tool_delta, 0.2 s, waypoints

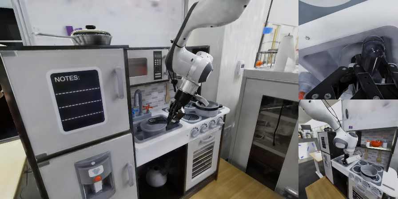R 88 324 642, -45 89 -4, 19 5 -98, 31. Camera 342, -1 30 95, 100 4 0

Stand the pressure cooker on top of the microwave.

R501500498500500501469
